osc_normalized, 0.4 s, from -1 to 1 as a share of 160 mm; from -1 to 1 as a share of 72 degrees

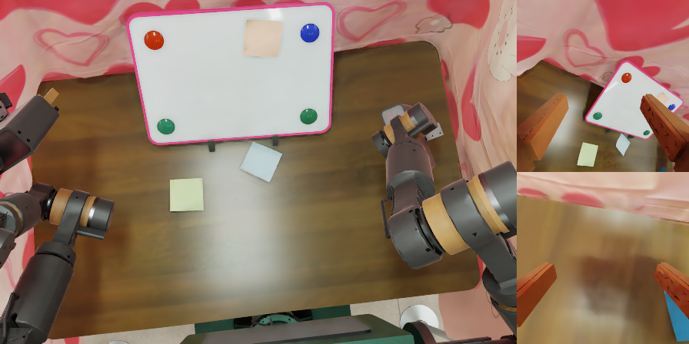R 419 -355 84, 19 -52 -83, -97 -24 -8, 72. L 480 346 372, 73 -19 -65, 21 -84 49, 53. Camera 199 24 1132, 17 -2 -98, -11 -99 0

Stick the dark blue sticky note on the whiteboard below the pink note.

[-0.462, -0.040, -0.177, 0.059, 0.020, -0.609, -1.00, 0.000, 0.000, 0.000, 0.000, 0.000, 0.000, -0.44]
